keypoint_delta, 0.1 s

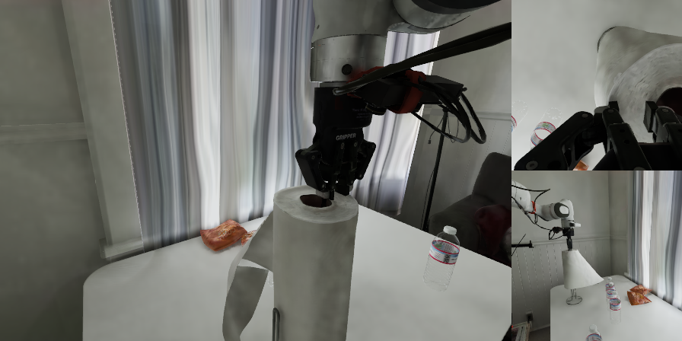R 120 155 341, 4 100 0, -87 3 -50, 26. Camera 547, 1 30 95, 100 -2 0

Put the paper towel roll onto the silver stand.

R512551503470501487515498513
